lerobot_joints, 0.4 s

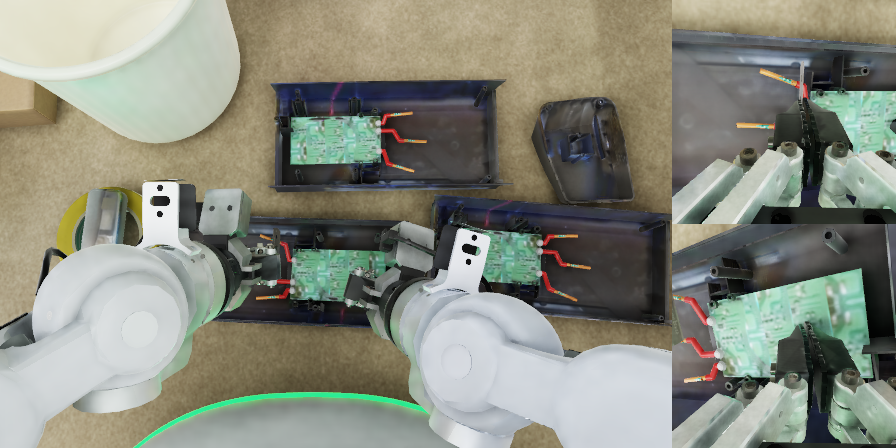R joints -24 66 -70 71 122 6 27, 365 4 30, 28 32 -91, -23 -90 -38, 0. L joints 39 -57 39 -78 -91 23 -34, 391 102 57, 27 -21 -94, -4 -98 21, 0. Camera 301 1 713, 18 4 -98, 0 -100 -4
{"right_j1.pos": -24.3, "right_j2.pos": 66.5, "right_j3.pos": -69.6, "right_j4.pos": 71.2, "right_j5.pos": 122.5, "right_j6.pos": 5.7, "right_j7.pos": 27.1, "right_grip.pos": 0, "left_j1.pos": 38.9, "left_j2.pos": -57.4, "left_j3.pos": 39.0, "left_j4.pos": -77.9, "left_j5.pos": -91.4, "left_j6.pos": 22.7, "left_j7.pos": -34.3, "left_grip.pos": 0}

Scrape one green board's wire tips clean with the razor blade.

{"right_j1.pos": -24.8, "right_j2.pos": 66.4, "right_j3.pos": -69.1, "right_j4.pos": 71.0, "right_j5.pos": 122.4, "right_j6.pos": 5.3, "right_j7.pos": 27.2, "right_grip.pos": 0, "left_j1.pos": 38.7, "left_j2.pos": -57.6, "left_j3.pos": 39.5, "left_j4.pos": -77.3, "left_j5.pos": -91.1, "left_j6.pos": 22.4, "left_j7.pos": -33.8, "left_grip.pos": 0}
